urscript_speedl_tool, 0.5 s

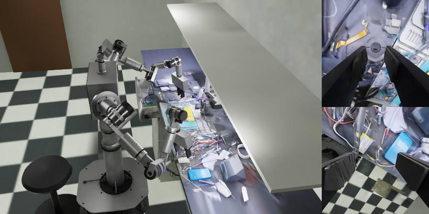R 120 1107 1190, 24 97 7, 69 -12 -72, 72. L 151 1184 1895, 12 99 8, 54 0 -84, 31. Camera 1218, 0 56 83, 100 0 0

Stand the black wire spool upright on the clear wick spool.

speedl(in_tool([0.000, 0.000, 0.000, 0.00, 0.00, 0.00]), a=5) # right
rq_move(0) # right
speedl(in_tool([-0.029, 0.001, 0.005, 0.00, 0.00, 0.00]), a=5) # left
rq_move(158) # left
